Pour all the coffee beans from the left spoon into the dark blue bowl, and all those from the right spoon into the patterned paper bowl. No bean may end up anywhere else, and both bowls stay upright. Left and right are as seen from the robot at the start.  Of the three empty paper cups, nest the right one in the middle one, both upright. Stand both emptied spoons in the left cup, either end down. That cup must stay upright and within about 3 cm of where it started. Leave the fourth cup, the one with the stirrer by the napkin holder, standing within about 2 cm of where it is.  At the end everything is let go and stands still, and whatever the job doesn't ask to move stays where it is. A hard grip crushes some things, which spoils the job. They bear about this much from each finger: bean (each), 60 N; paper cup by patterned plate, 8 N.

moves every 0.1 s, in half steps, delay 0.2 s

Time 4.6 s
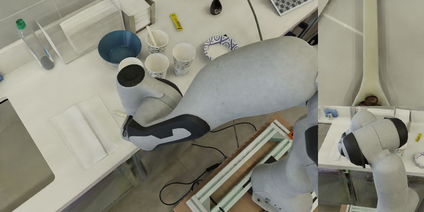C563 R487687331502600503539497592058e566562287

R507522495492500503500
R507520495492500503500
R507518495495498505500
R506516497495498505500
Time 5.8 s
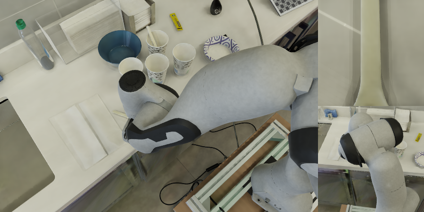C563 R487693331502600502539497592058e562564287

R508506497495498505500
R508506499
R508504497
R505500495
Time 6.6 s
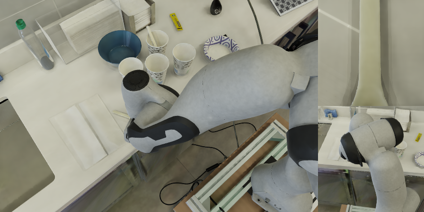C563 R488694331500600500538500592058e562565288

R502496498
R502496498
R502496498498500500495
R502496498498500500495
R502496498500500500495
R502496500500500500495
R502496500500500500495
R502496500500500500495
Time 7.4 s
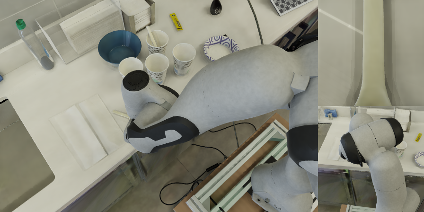C563 R487694331499600500538500592041e562565288

R502496500500500498495
R502498500500500498495
R502498500500500498495
R502500502500500498495
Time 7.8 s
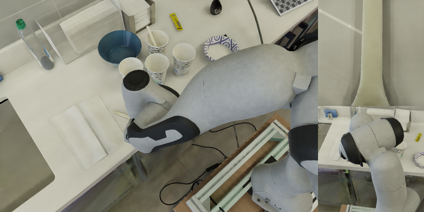C563 R487694331499600500538500592036e562564288

R502500502500500498495
R502500502500500498508
hold
hold
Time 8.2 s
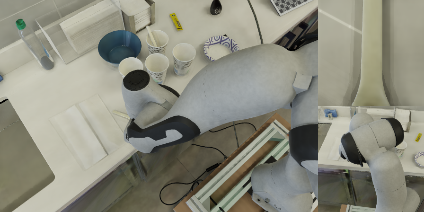C563 R488694331499600500538500592035e562564288

hold
hold
hold
hold
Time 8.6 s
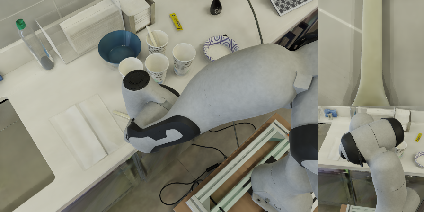C563 R488694331500600499538501592035e563564288

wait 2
R498492498500502500500
R497486494
R497484490500514500500
R496484486502526500500
R495488481502540500500
R496494476502546500500
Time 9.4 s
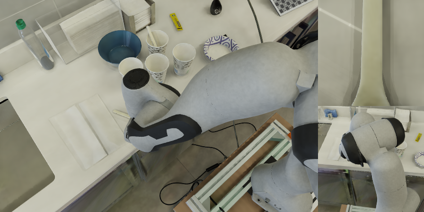C563 R488693331500600499541501591035e563564288

R496498474500550502500
R498500474500552502500
R500500476500552502500
R500500476500552502500
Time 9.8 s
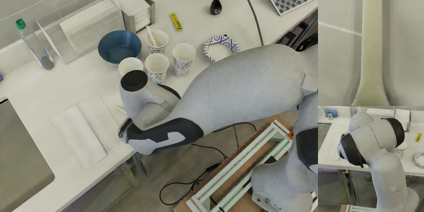C563 R487692328500600500562500578035e564563286

R501504480500540502500
R500510484498528502500
R500512488499518504500
R499512492499512504500
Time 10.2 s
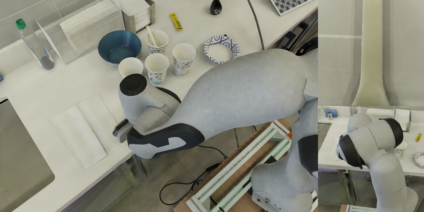C563 R487692326501600501576499565035e564563285

R497514492501508504500
R495512493501508504500
R493510493501508504500
R493510493501508504500
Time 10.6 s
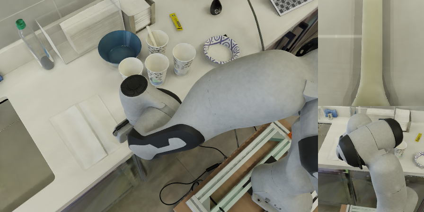C563 R488693326502600500578499563035e564563285

R493510493501506504500
R493510493501506504500
R493510495501504504500
R494510499
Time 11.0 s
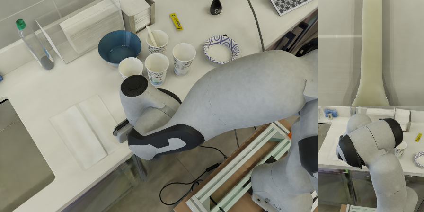C563 R488693325501600500578499562035e564563285

R496508501
R498506502
R498504502
hold
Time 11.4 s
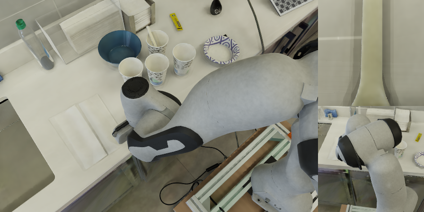C563 R488694324500600500579500561035e563564284

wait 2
R498500502500500500515
R498500502500500500515
R498500502500500500510
hold
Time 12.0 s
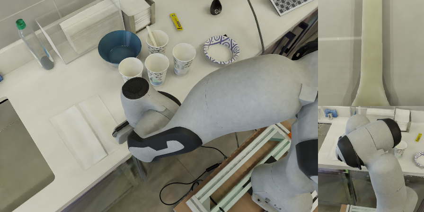C563 R488694325500600500580500561052e563564284

hold
hold
hold
hold
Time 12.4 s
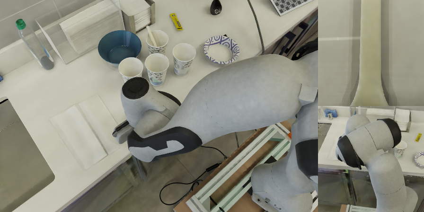C563 R487694325499600500580500560049e563564284

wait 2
R496486503
R495474505
R488466516
R483458525
R472464543
R464470556499500496500
R469482553
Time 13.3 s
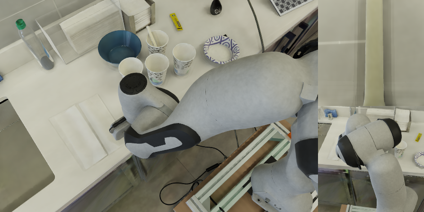C563 R485691328498600501580501560049e563564284

R470494555499498494500
R471504553499498494500
R473506547497498494500
R479504534497498494500
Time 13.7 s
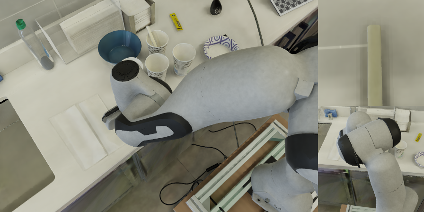C563 R479687335497600501581501559049e561565286

R485512522495498495500
R490518514495498497500
R495518509493498497500
R499518506495498497500
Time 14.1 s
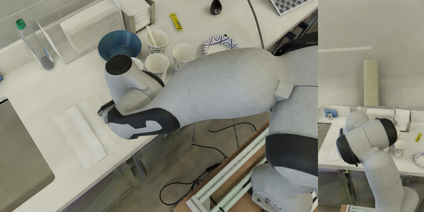C563 R476688340498600502581500558049e556568286

R499516504
R500512502
R500512502
R500510502
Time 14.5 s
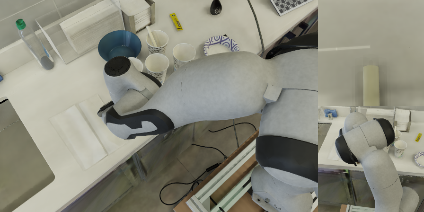C563 R475691341499600502581499558049e554570287

R501508504
R499506504
R499506504
R499504504
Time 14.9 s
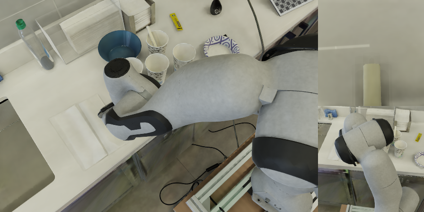C563 R476693340500600502581499558049e553571287

R499504504
R499504504
R499502504
R499502506
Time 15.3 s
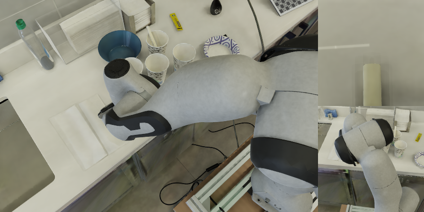C563 R476694340500600501581499558049e552571287

R499500506
R499500506
hold
hold
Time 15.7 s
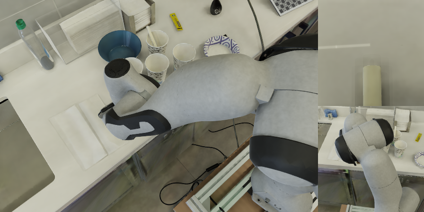C563 R476694341500600501581499559049e552571287

hold
hold
hold
hold
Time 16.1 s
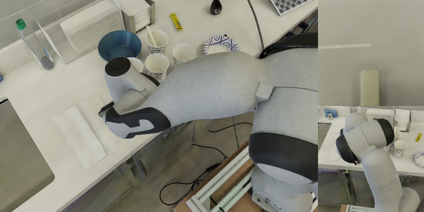C563 R475694341500600500581500559050e552571288

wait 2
R500498500500500500495
R500498500500500500495
R500498500500500500495
R502498500500500500495
R502498500500500500495
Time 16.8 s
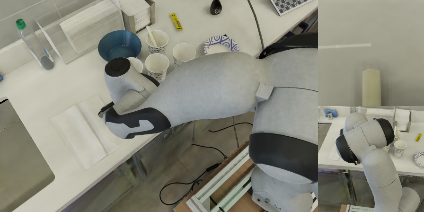C563 R475694341500600500581500559042e552571288

R502498500500500500495
R502500500500500500495
R502498500500500500495
R502498500500500500495
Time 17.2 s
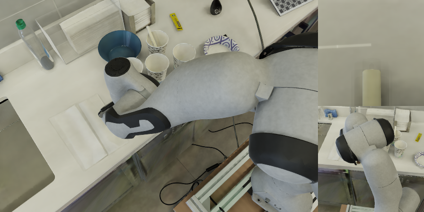C563 R475694341500600500581500559022e552571288

R502498500500500500495
R502500500500500500495
R502498500500500500495
R502500500500500500495
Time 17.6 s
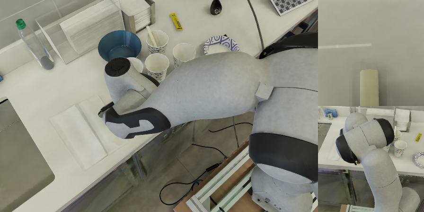C563 R475694341500600500581500559017e552571288

R502500498500500500495
R502500498500500500495
R502500498500500500495
R502500498500500500495
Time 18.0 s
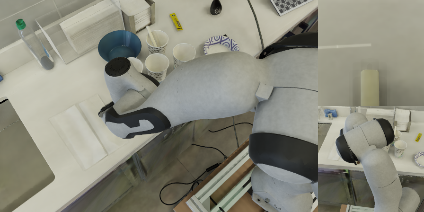C563 R475694341500600500581500559010e552571288

R502500498500500500495
R502500498500500500508
hold
R502488498
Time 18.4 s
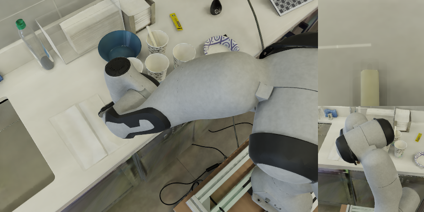C563 R475694341500600500581500559010e552571288

R502476498
R502444500500494500500
R502414502498490500500
R507382507498474498500
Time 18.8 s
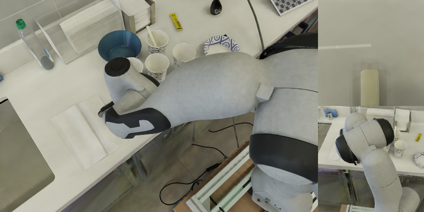C563 R475692341499600501581500559010e554570288

R510362515499462496500
R514354524499452496500
R515356532500450498500
R517370548502448498500
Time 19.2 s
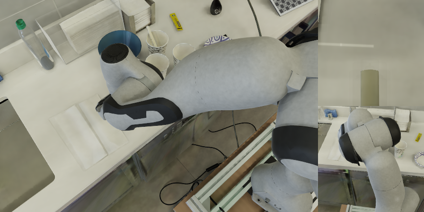C563 R475679342498600500572501569010e560566288

R520382566503448495500
R523396590503448495500
R524406608505448493500
R525418612505452493500
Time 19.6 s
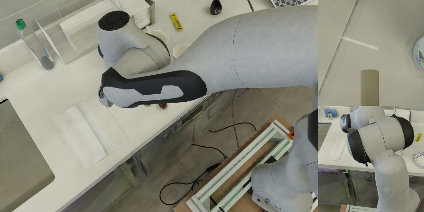C563 R476660348497600498551503586010e570561290

R524428610505456493500
R517446586505468493500
R512462565505476491500
R504482540505486491500
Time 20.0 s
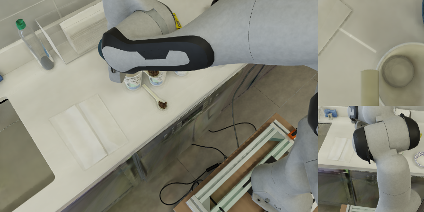C563 R480647363496600498528503596010e572560294

R500494526505492491500
R499502518505496491500
R499504518505498491500
R501502518505500491500
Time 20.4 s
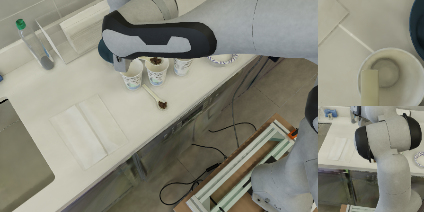C563 R480644367496600498521503598010e572560295

R501500518505500491500
R500498516505500491500
R500498512503502493500
R499498506
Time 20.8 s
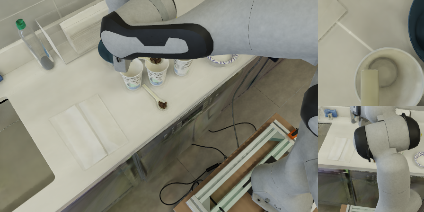C563 R481644368498600499520501598010e571561295

hold
hold
hold
hold
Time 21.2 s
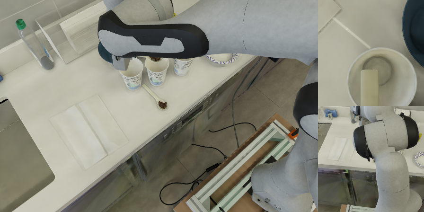C563 R480644370500600500520500598010e570562296

hold
hold
hold
hold
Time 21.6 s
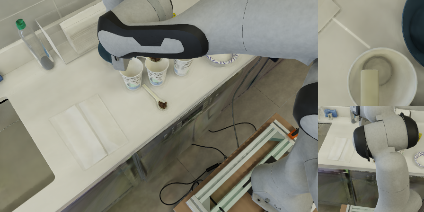C563 R480644369500600500521500598010e569562296

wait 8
R494502499500492502500
R484506502500486502500
R462514506501470504500
R441520511501456506500
R424526519501448508500
R413534527499446508500
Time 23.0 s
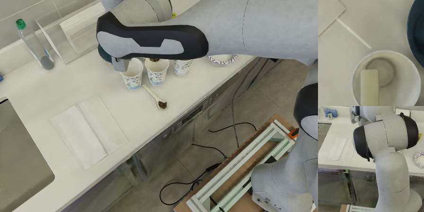C563 R479644368500600500513500599010e569562296

R410542532499446508500
R412544535499444508500
R416544535497444509500
R418542532497444509500
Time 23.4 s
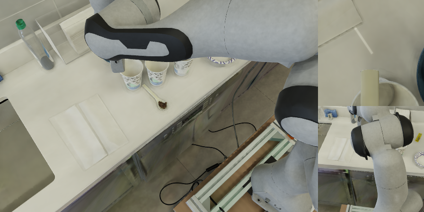C563 R470646369498600500487500599010e563565297

R422538532495444509500
R426538531495444509500
R432538532493444509500
R434538532493444507500
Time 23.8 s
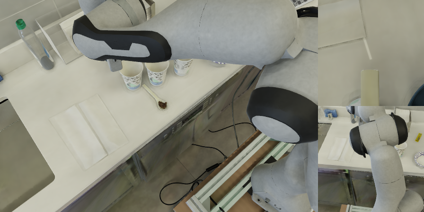C563 R461650372496600499460500592010e556571301

R439538535486448514500
R441536535481452521500
R449532538472466530500
R459528538467478535500
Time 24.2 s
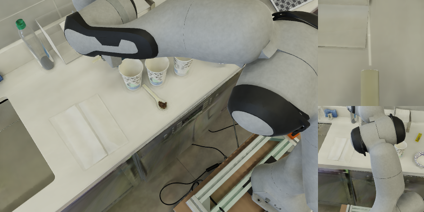C563 R454653376492599492435501576010e552578307

R469524537463488538500
R477522534461494540500
R480520531462500542500
R482520531462502544500
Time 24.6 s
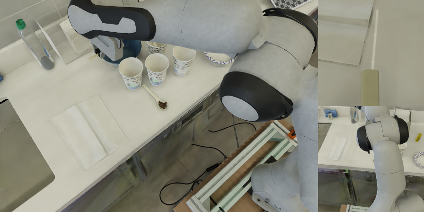C563 R451655379479595477430502571010e551582314

R488516530462504544500
R493514531462504544500
R499512533464506544500
R503512534464506546500
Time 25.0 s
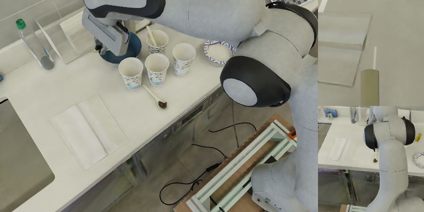C563 R450656383460583461431502573010e554584321

R507508535464508546500
R511506535464510546500
R515500534466510545500
R519496534467512547500
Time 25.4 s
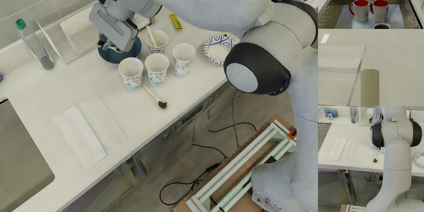C563 R452654387444565449434502575010e558586328

R523494533467512547500
R525496535467514549500
R523486531474516542500
R518476528479520537500
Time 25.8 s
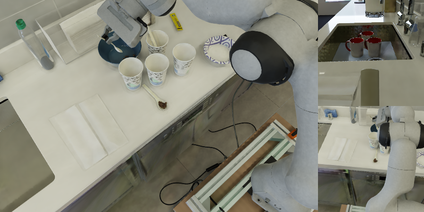C563 R455650391430541442437502578010e563587334

R511440519488528526500
R505406507494534517500
R512400484501544508500
R519406465502552500500
